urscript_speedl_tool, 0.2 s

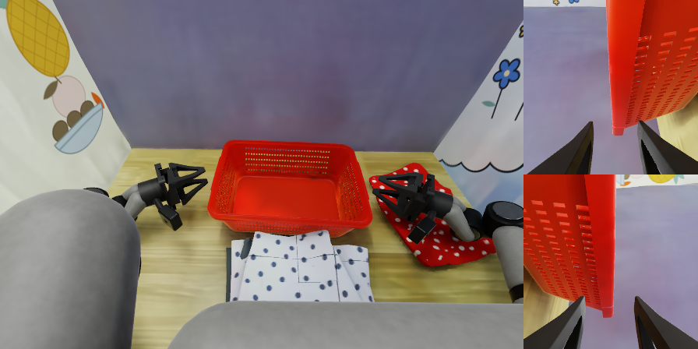R 273 442 397, -90 -1 44, 2 -100 1, 40. L -143 441 426, 90 0 43, 0 100 0, 36. Base. Camera 548, 0 71 70, 100 0 0

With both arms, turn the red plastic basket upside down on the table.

speedl(in_tool([-0.008, 0.013, 0.003, 0.00, 0.00, -0.02]), a=5) # right
rq_move(141) # right
speedl(in_tool([0.000, -0.002, 0.000, 0.00, 0.00, 0.00]), a=5) # left
rq_move(152) # left
set_base([0.000, 0.000, 0.00])
